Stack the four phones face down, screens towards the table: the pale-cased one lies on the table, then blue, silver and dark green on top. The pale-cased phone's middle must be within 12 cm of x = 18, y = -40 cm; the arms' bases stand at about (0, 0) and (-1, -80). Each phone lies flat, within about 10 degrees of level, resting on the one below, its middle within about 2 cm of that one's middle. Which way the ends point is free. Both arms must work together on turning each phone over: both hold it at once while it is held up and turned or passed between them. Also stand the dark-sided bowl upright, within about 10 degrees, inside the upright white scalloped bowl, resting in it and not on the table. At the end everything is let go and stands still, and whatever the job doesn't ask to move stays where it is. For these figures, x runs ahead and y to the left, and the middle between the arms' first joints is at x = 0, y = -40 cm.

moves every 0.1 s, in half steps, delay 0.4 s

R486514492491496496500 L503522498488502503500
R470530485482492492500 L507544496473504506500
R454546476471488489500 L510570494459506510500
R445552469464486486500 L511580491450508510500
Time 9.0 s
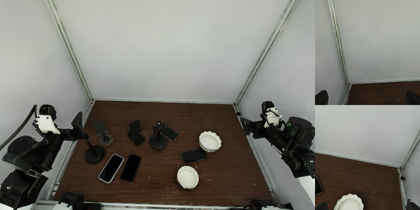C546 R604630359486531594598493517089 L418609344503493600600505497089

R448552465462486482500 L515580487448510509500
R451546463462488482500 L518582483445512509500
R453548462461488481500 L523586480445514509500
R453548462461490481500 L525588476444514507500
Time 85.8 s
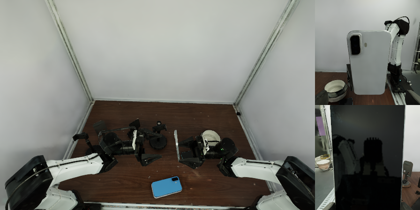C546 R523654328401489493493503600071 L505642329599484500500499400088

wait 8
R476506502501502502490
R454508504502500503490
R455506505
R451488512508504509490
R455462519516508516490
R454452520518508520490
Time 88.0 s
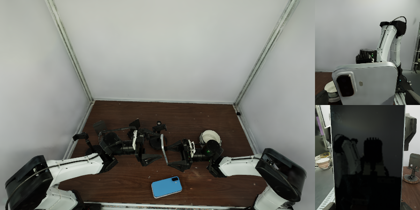C546 R511663328401493492491509599071 L506642329599484500500499400088

R482464513513504511490
R488462511511504512490
R490462510511504512490
R490462510511504512490
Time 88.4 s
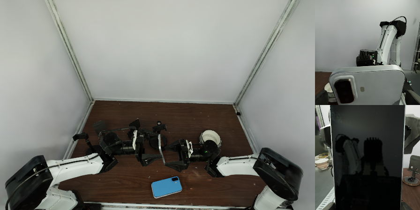C546 R508663328401492492491508599071 L506642329599484500500499400088

R490462510511504512490
R493464508511504512490
R498474504509504508490
R501486502506502506490
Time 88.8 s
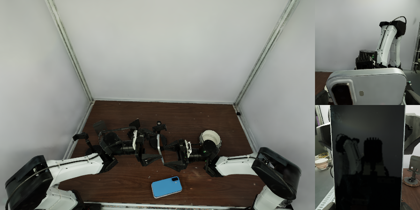C546 R507663328401492492491507599071 L506642329599484500500499400088

R500494500
R500496500
hold
hold
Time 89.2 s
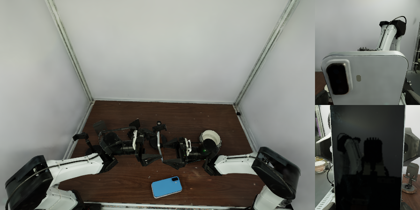C546 R506659329401488493493503600071 L506642329599484500500499400088

hold
hold
L500500500500500500469
L500500500500500500469
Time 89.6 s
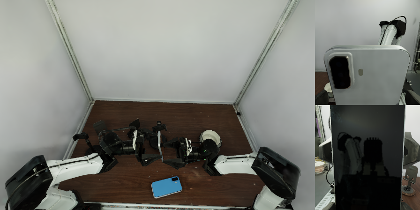C546 R507658329401487493493501600071 L506642329599484500500499400088

L500500500500500500479
L498500501500500500487
L498500501500500500487
L498500501500500500487
hold
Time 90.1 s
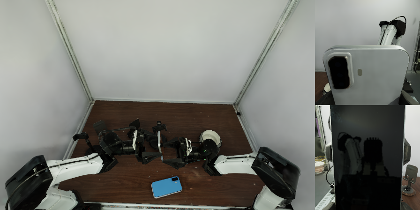C546 R506658329401487493493501600071 L506642329599484500499499400070

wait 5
R500502500499500498519
R500502500499500498519
R500502500499500498516
R502508499 L499494498
R502508499 L499492498
R502508499 L499492498
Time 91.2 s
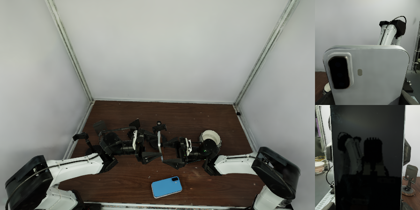C546 R506657329401486493493501600088 L506643329599485500499498400070

R531508498 L502502496501498506490
R561508497 L504512495500498516490
R567510496 L503514494499498519490
R582510502501498490500 L506510490500498523490
R586512501502496483500 L508508486502496524490
R585522500501494478500 L510508485503496526490
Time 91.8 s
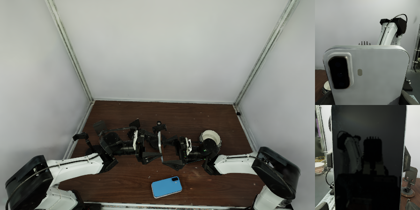C546 R508658329401487493493501600088 L506645330599489500500497400070

R574538501500492468500 L509520483500496532490
R560554500498490460500 L508530486500496539490
R548570503494490453500 L510536485498494545490
R542566506493490451500 L508540482497494548490
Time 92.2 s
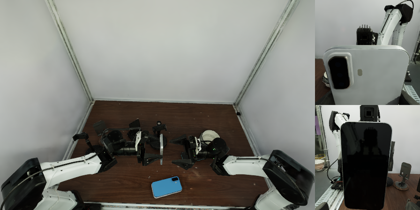C546 R518656331401489495495499600088 L507648329600499501501495400070

R537558509495490452500 L507546480497494550490
R536558507495492452500 L502548480497494550490
R541564504494492450500 L503550482497496550490
R545568502493492448500 L504554484496496553490
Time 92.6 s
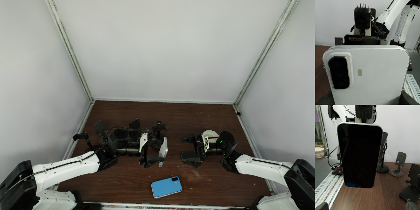C546 R527660334400506495495497600088 L509653328598520504505494400070

R551568505496492445500 L504562484494496554490
R554572510496494440500 L502562483494494554490
R556580509494494437500 L498558480496494553490
R560582505491496436500 L498554480496494553490
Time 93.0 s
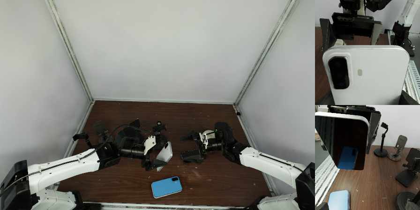C546 R531664337404527494492495600088 L511658325591541505509493401070

R562578504491496436500 L499552482496496553490
R565574504492496438500 L496552481495496551490
R564568507494496437500 L494552481493496552490
R565566509495498438500 L491552480494494554490
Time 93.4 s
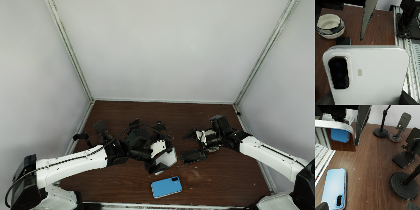C546 R535669341412547494490493599088 L513665324580560506513493401070

R565562509495498438500 L492550477494494554490
R564560507495498438500 L490550478493494552490
R564558507495498438500 L486552476491492553490
R564556507495498438500 L482550476491490556490
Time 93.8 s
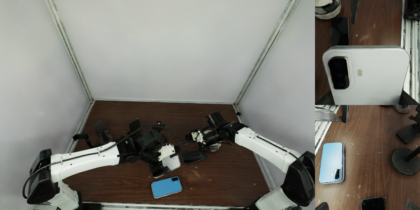C546 R541679346431572495486494599088 L515673322561579506516495401070

R559554503495496438500 L482548476491490556490
R558552504495496438500 L480548473492490558490
R559554503495496438500 L472552472492490558490
R559554503496498440500 L470554471492492558490
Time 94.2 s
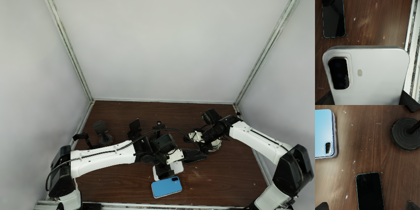C546 R549686351453588498485495599088 L518680321542591505519497402070

R551542496495498455500 L463542475493492548490
R541540490493498465500 L460536479494494538490
R532536488492500474500 L459530480495494531490
R527538487493500479500 L464524481496496525490
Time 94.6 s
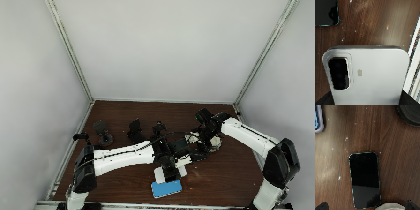C546 R554693355478598500483496598088 L521687319522598504522499402070

R522538485490500483500 L474524483496496521490
R519536485489498485500 L476524482497498518490
R517536481490500487500 L478520482497498518490
R517538481490500487500 L478516482498498517490
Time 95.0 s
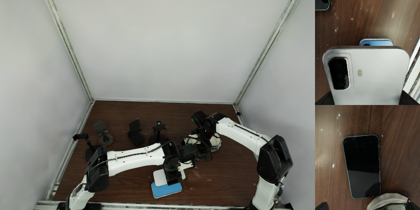C546 R558697356492600502482496598088 L520692318510599502524500403070

R516538479489500488500 L478518482498498517490
R518540478489500488500 L476518482497498518490
R518538476487500489500 L477512483497498515490
R517530474488500491500 L478506485496498514490
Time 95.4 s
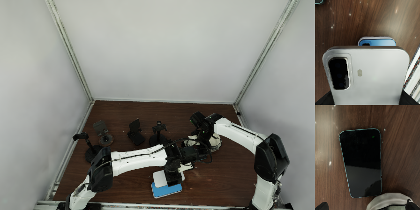C546 R559699357496600502481497598088 L520696318507600502525500403070

R515526473487500494500 L478502485498498513490
R514524471487500494500 L478500485498500513490
R514524471487500494500 L476500486498500513490
R515524470487500494500 L478500485498500513490
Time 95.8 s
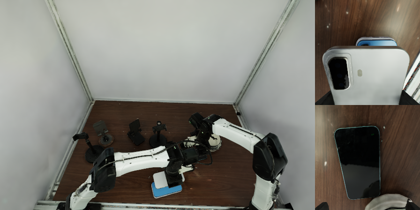C546 R560701358498600503481497598088 L520698317505600501525500403070

R511520475487500494500 L478500485497500511490
R508512482491500496500 L482500489499498510490
R505506488494500497500 L485500495499498505490
R504500491 L491500501
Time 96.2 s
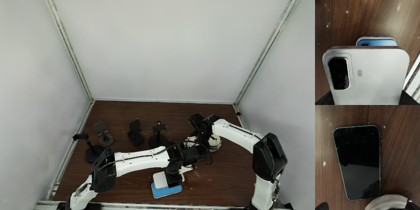C546 R560702357498600503481497598088 L519698317504600501525500403070

R505498493
R503498494
R502498496
hold
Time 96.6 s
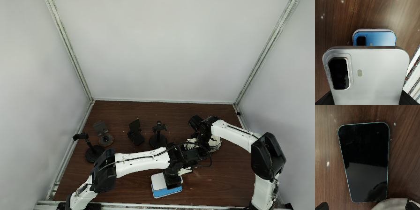C546 R561705356501600500481501598088 L517698315500600500525500403070

hold
hold
hold
R501514509501494502500 L498530492
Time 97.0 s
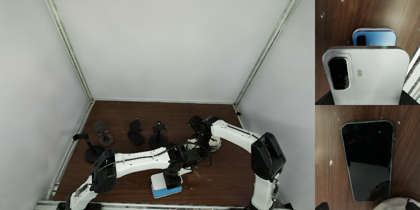C546 R561705355501600498481502598088 L517698315500600500525500403070

R501530518501488502500 L496554486
R501530518501486502500 L496552486
R499538522502490503500 L510544490
R497538518502494503500 L522532494503500489490
R497538518505496504500 L520536495504500491490
R497532518505498504500 L516532495503502494490
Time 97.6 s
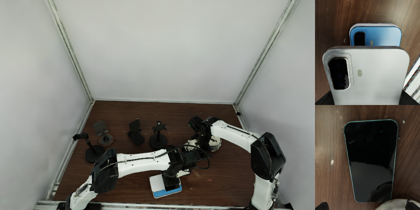C546 R562707354502600497477503597088 L514706314495600499526500403070

R497532518505500504500 L515522494
R496530521505500504500 L513514495
R497524518 L509510492
R498524517 L505510493
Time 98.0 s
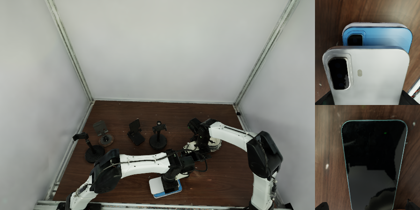C546 R562711354503600497475504597088 L515711314498600500527500404070

R498524517 L503510494
R498522517 L502510492
R499524514 L503508494
R499524514 L501508495
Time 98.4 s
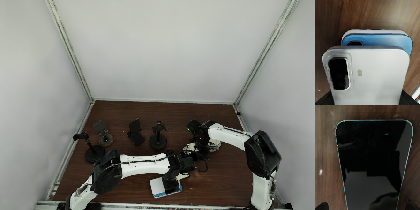C546 R562714354502600497475504597088 L516711315500600500527501404070

R499522514 L501506497
R497518515 L498506501
R498514517 L498506501
R498510517 L498504501
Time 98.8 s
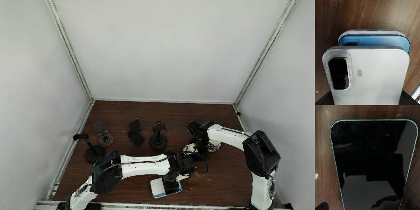C546 R562716354502600497475503597088 L516712314500600501526501403070

R499508514
R499508514
R499508514
R500508512
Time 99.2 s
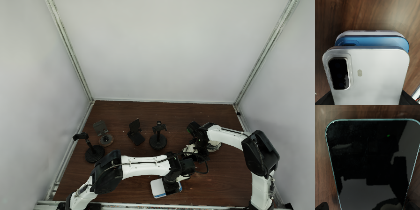C546 R562718355502600497475503597088 L516713313500600501525501403070

R502504511
R500500507
hold
hold
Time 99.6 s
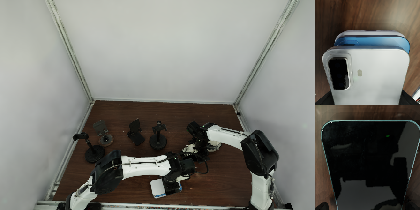C546 R561719355502600498475502597088 L516713313500600501525501403070

hold
hold
R497500499500500500469 L500498500500498500519
R497500499500500500469 L500498500500498500519
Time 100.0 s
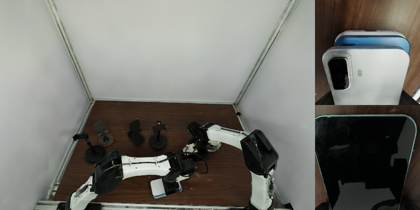C546 R562719356501600499475502597088 L516713313500600501525501403070

R498500501500500500480 L500498500500498500516
R498500501500500500488
R498500501500500500488
R498500501500500500488
R500500500 L500470500
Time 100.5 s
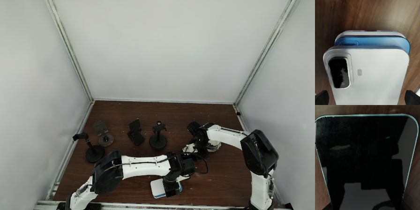C546 R562719356501600499475502597071 L516713313500600501526501403087

R498500501 L498442501
R500464500 L499408505500502488500
R500430500 L502378511503504473500
R494402497499500505490 L496384514503506466500
R488382495500502512490 L494394513505508460500
